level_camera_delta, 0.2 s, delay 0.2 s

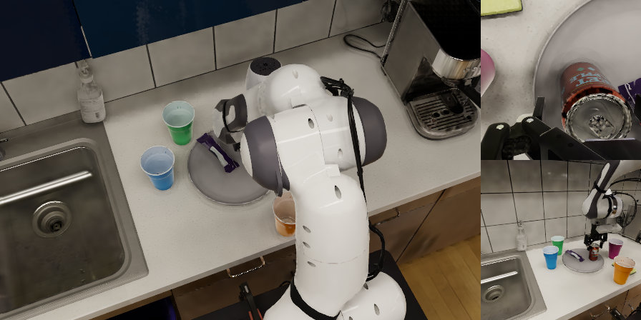R 55 1220 801, 0 100 0, -96 0 -29, 86. Camera 1427, 0 85 53, 100 0 0

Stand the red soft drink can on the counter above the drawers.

R500500500500500500460
